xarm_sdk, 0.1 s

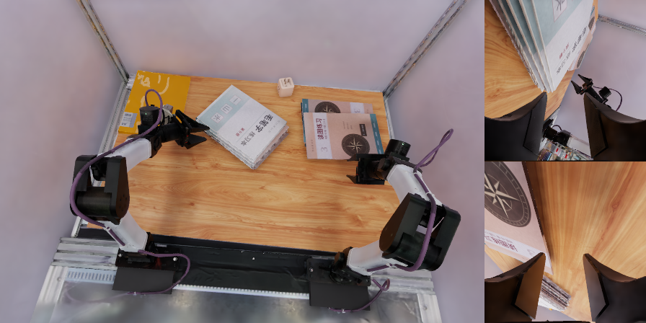R 351 -369 63, 43 2 -90, -90 -3 -43, 51. L 413 172 128, 55 -70 -45, 38 -27 88, 44. Camera -42 17 921, 41 1 -91, 7 -100 2
right.set_servo_cartesian([351.3, -369.0, 63.1, -154.7, 0.3, -87.9])
right.set_gripper_position(509)
left.set_servo_cartesian([413.4, 171.8, 128.3, 117.1, 6.5, 41.5])
left.set_gripper_position(439)

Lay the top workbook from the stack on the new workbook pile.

right.set_servo_cartesian([369.4, -369.9, 72.4, -137.2, 0.3, -86.7])
right.set_gripper_position(572)
left.set_servo_cartesian([420.7, 164.2, 132.8, 114.4, 8.1, 38.7])
left.set_gripper_position(503)
